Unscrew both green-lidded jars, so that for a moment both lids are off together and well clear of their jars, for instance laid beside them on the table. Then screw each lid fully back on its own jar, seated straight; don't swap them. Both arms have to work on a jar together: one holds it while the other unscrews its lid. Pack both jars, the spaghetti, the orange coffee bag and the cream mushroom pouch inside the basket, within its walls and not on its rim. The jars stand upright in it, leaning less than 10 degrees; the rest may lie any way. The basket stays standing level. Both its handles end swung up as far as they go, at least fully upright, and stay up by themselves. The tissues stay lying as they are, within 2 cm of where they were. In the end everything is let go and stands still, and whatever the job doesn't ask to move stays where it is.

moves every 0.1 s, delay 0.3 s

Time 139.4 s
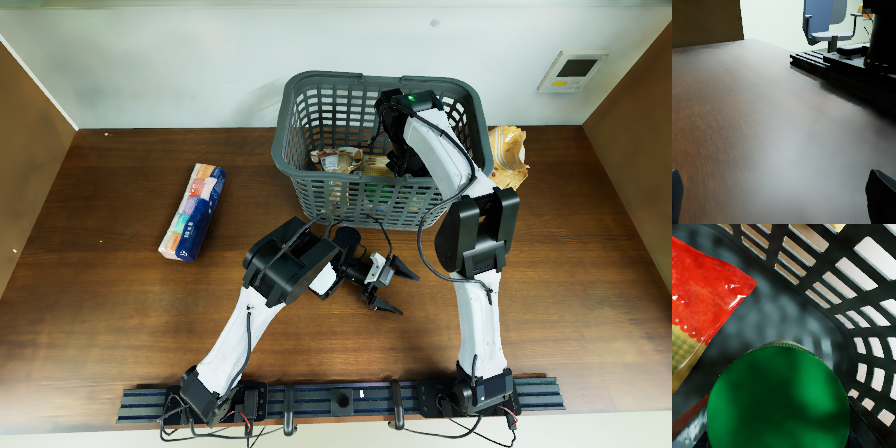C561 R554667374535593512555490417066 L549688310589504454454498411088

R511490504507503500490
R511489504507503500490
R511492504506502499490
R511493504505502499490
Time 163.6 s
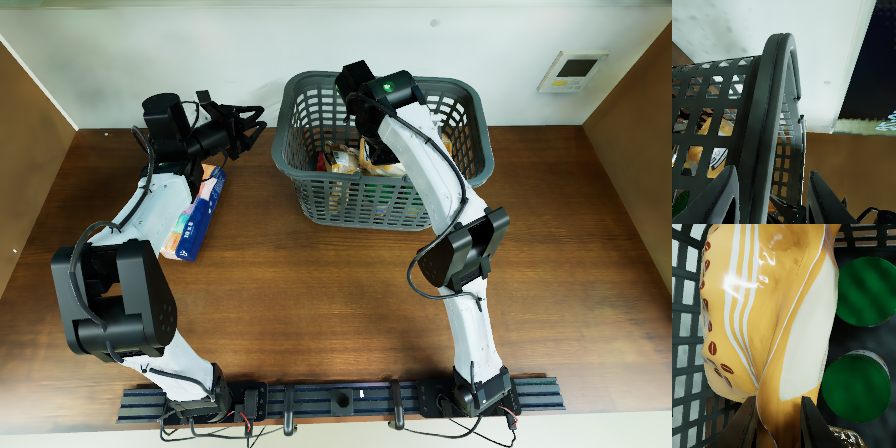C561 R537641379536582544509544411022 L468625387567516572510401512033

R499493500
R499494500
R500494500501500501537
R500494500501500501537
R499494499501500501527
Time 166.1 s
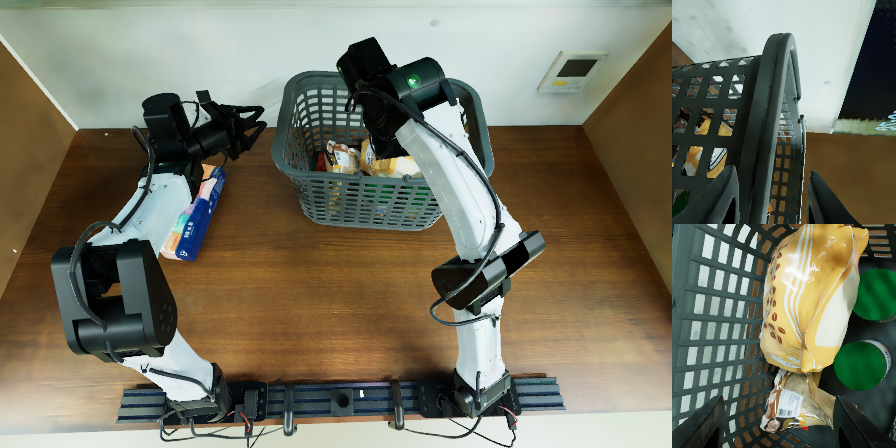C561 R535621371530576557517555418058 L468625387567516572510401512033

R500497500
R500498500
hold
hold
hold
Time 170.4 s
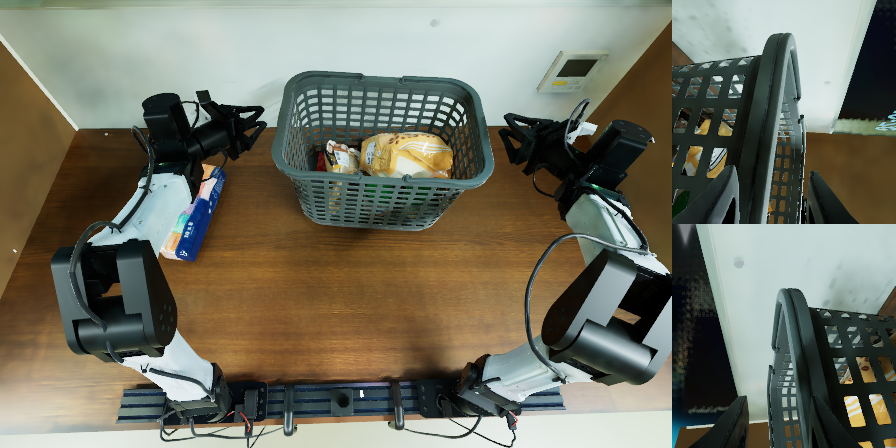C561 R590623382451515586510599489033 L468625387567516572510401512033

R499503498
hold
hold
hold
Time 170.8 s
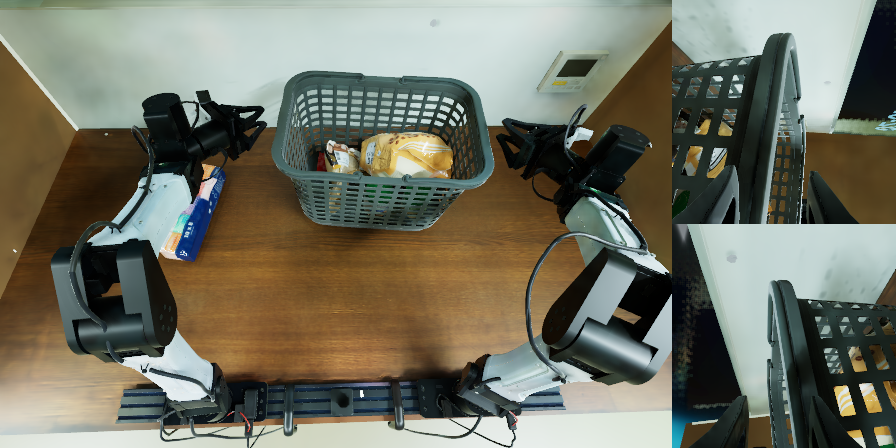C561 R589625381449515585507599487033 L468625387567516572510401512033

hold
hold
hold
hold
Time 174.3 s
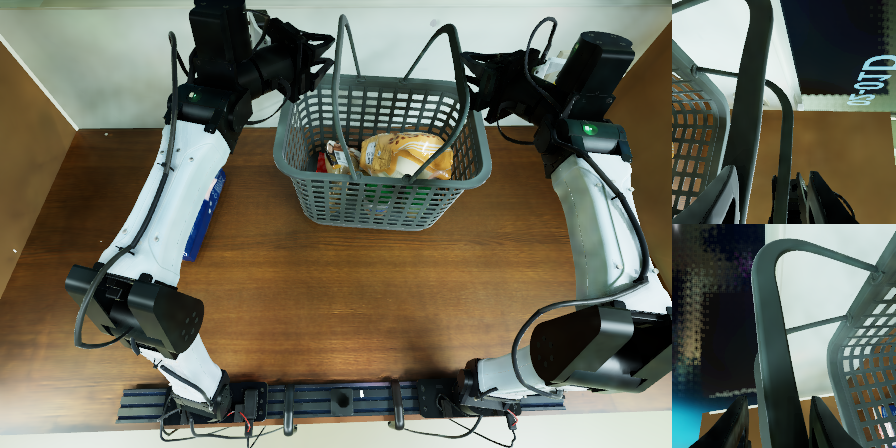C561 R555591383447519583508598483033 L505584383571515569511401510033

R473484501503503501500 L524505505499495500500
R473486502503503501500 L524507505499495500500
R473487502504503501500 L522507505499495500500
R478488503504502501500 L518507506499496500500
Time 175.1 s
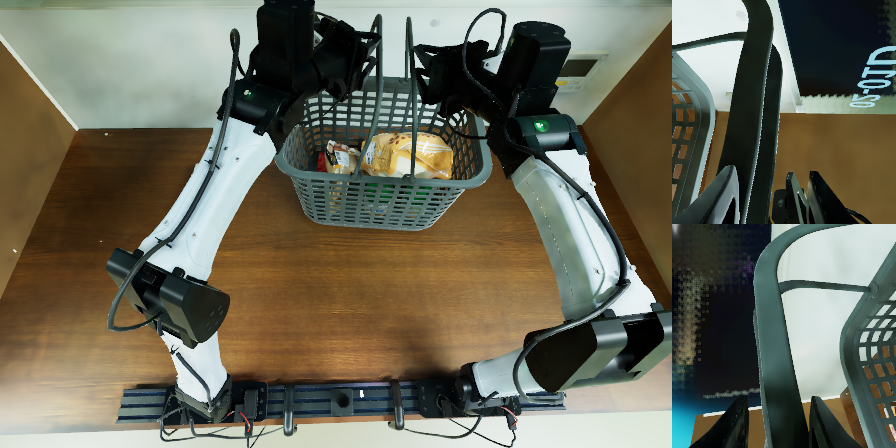C561 R537589383450519585510598483033 L521583383567516572511401511033

R501488492503498502500 L497507494
R510488486503498502500 L488507489
R517488481503498502500 L480508484
R514488481503498501500 L482502485
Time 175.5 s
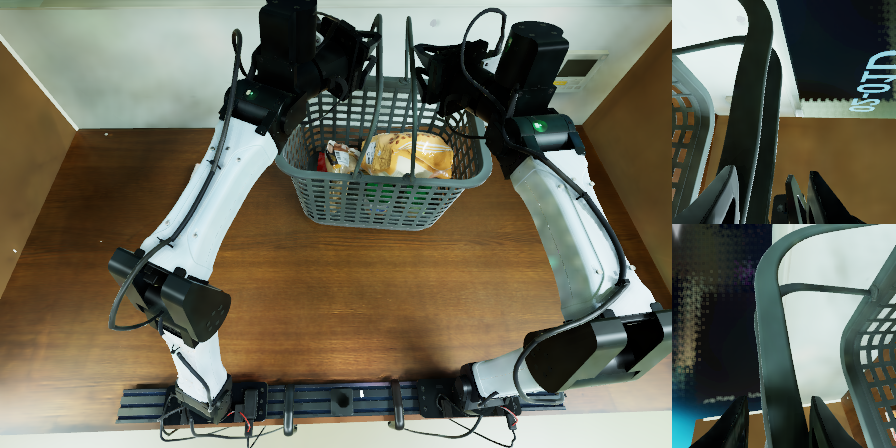C561 R538589384452519585509598483033 L521583384566515573511401510033

R516489482503499501540 L480493484501501499540
R515495485501499501540 L475489486502499499540
R516499486500499500526 L472489488502498499526
R514498487500499500508 L474489489502498499508
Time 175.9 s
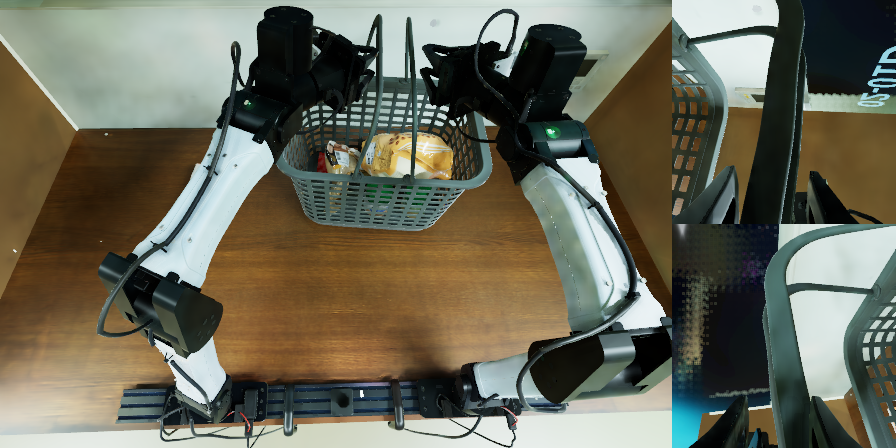C561 R541586380450517585508599485043 L520588381569518571512402514043

R511498487 L477490490
R509498487 L479492491
R510499488 L479493491
R510499488 L479494491
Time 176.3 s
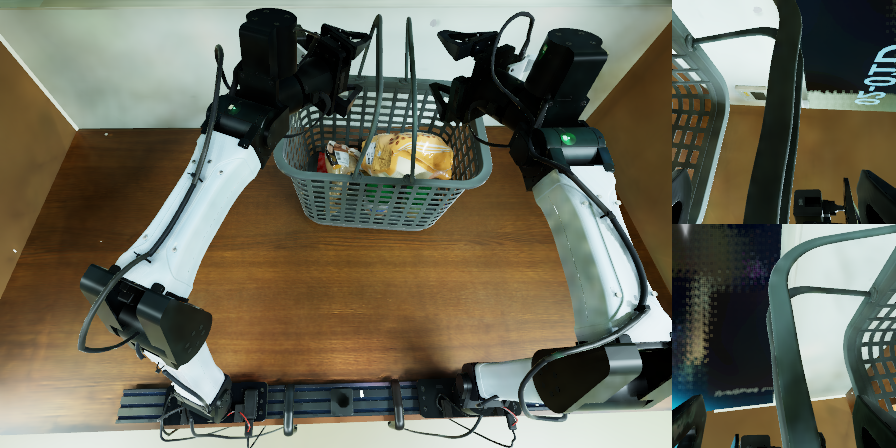C561 R545585378450516585507599486079 L516587378569518570511402514080

R510500489 L480493491502498500500
R507500490 L483492493503498500500
R505500492 L485492494503498500500
R503500493 L486493495502498500500
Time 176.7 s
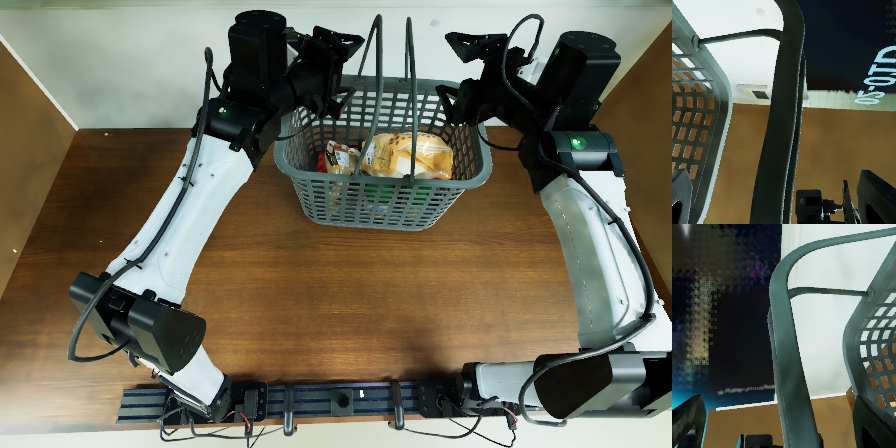C561 R547585376449516585507599485079 L513587377569518570511402515080

R504500494 L486494496502498500500
R504500494 L486494496502498500500
R504500494 L486494496502498500500
R503499495 L489493496502498500500
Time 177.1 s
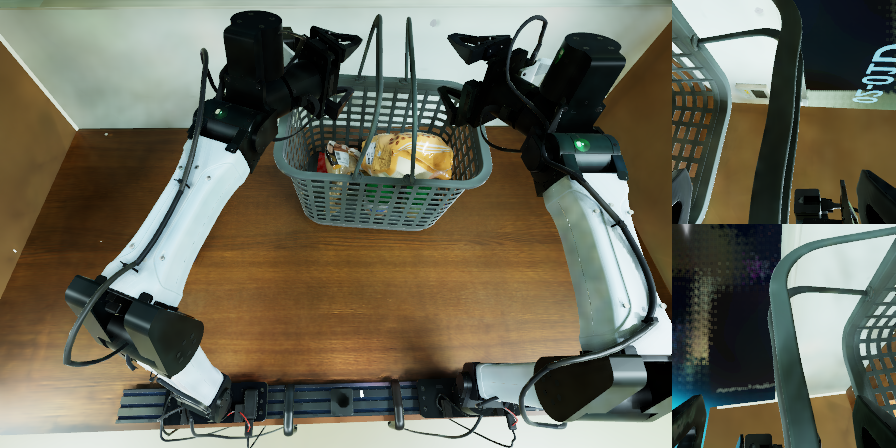C561 R547585375449516585506599485079 L513587376569517570511402514080

R501499496 L494495497
L498499499
L499502501
L500503502
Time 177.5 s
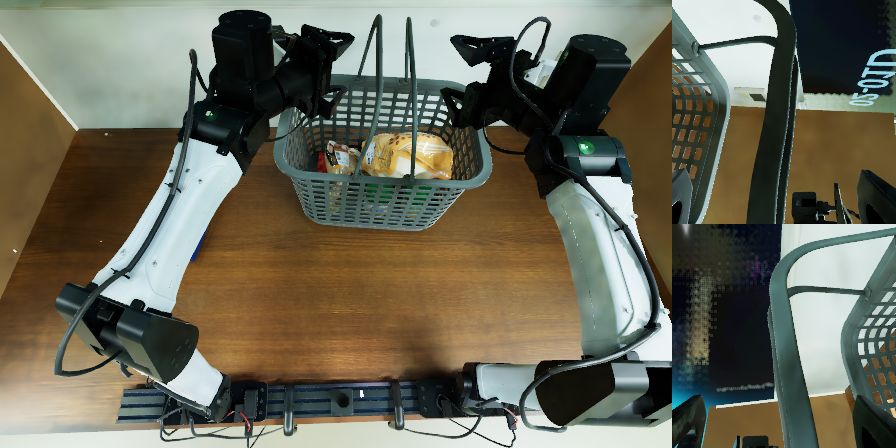C561 R548585374449516585507599486079 L510585375568516571510401513080

L500502502
L500502501
L500502501
L500502501
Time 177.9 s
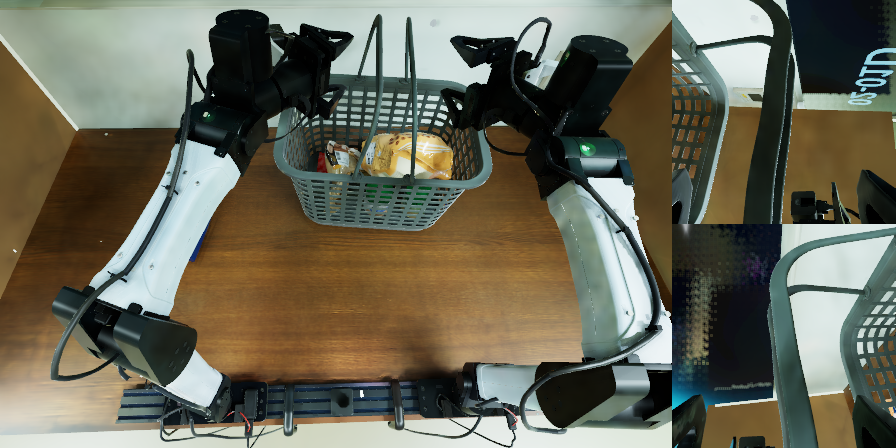C561 R548585374449516585508599486079 L509585375568516571510401512080

hold
hold
hold
hold
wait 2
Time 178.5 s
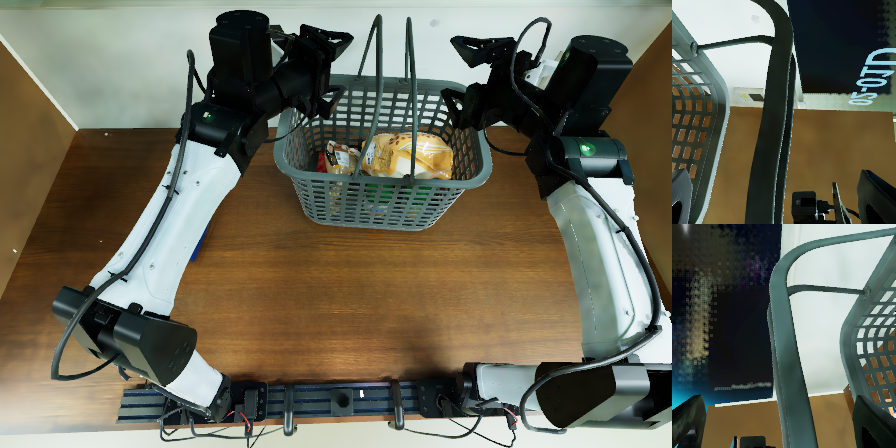C561 R548585374449516585508599486079 L509585375568516571510401512080

hold
hold
hold
hold
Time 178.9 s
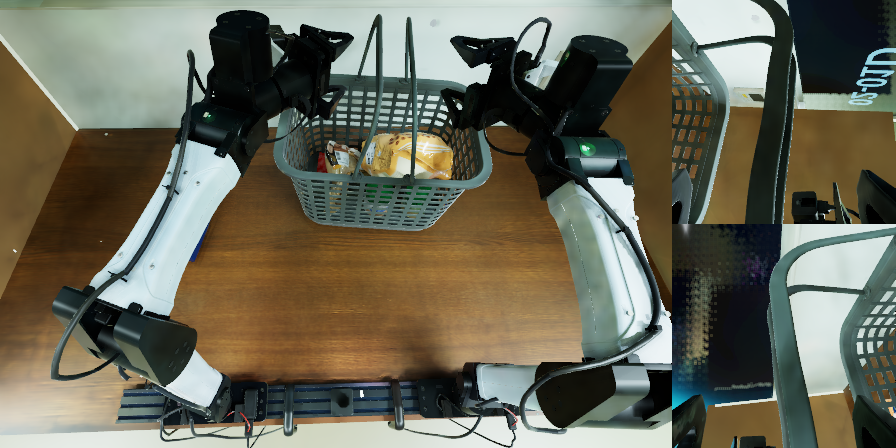C561 R548585374449516585508599486079 L509585375568516571510401512080

hold
hold
hold
hold
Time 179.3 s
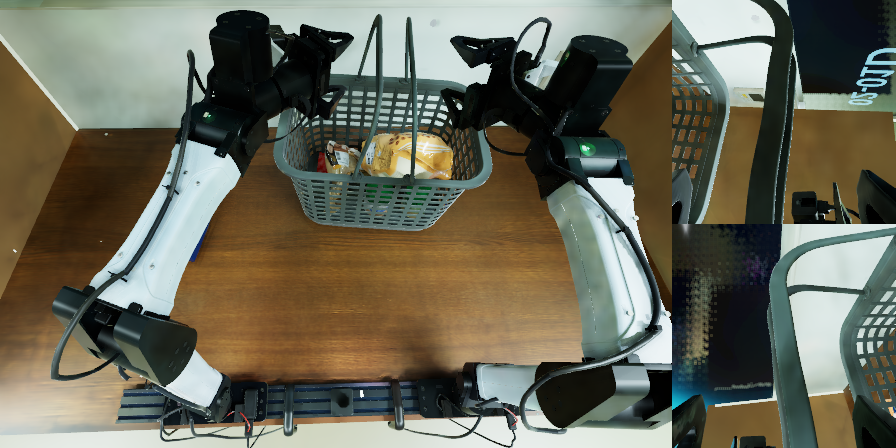C561 R548585374449516585508599486079 L509585375568516571510401512080

done
